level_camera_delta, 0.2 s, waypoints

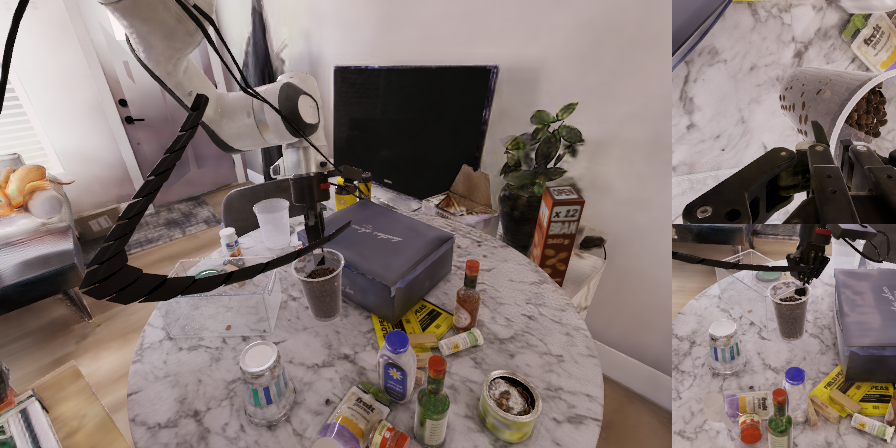R -60 369 545, 5 94 -35, 1 -35 -94, 9. Camera 573, -3 47 88, 100 7 0

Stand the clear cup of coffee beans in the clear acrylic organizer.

R450443525511521493499
